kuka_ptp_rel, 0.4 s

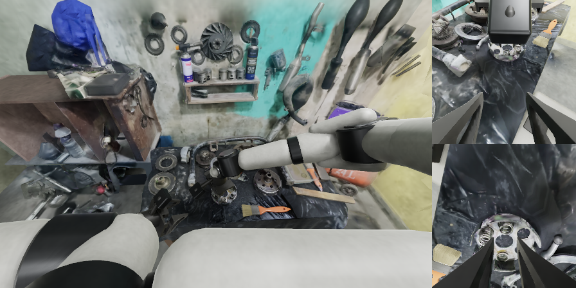R joints -56 10 -93 -89 -10 42 -54, 392 56 44, -1 0 -100, 83 55 -1, 29. L joints 38 109 -13 -132 38 -31 -3, 308 187 74, 51 -72 -47, -81 -58 0, 56. Torso joints 663. Base. Camera 64 63 634, 71 1 -70, 1 -100 0

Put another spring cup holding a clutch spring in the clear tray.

R: PTP_REL {A1 0.15, A2 -0.18, A3 -0.08, A4 0.20, A5 -0.23, A6 -0.21, A7 0.18}
R: GRIP(28.5)
L: GRIP(55.4)
